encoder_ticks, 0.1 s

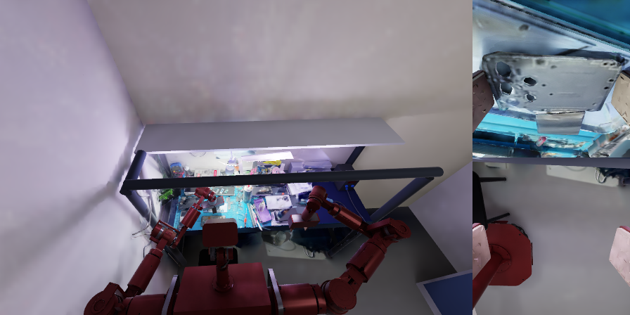R joints 32 34 13 -110 92 101 53, 334 -413 147, 1 -1 -100, 2 -100 1, 74. L joints -22 106 124 35 -19 -97 -47, 560 82 17, 27 6 -96, -26 96 -1, 74. Camera -62 -35 1186, 68 -4 -73, -6 -100 0
2415,2430,2199,794,3097,3197,2647,74,1803,3255,3457,2445,1831,947,1514,74

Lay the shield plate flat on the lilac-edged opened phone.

2415,2430,2199,794,3097,3197,2647,74,1796,3260,3466,2434,1825,948,1509,74
